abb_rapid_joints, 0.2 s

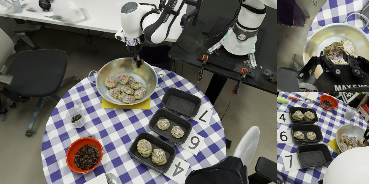R joints -42 34 -9 -118 3 147 -6, 345 -441 159, -10 4 -99, 72 69 -5, 57. Camera 1042 -60 958, -53 -28 -80, -47 88 0
MoveAbsJ [-41.9,34.4,-9.0,-118.2,3.0,147.2,-5.5], vmax, fine, tool0;
g_MoveTo 56.5;

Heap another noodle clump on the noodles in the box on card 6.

MoveAbsJ [-42.2,31.7,-8.6,-121.4,4.1,147.5,-5.7], vmax, fine, tool0;
g_MoveTo 17.3;
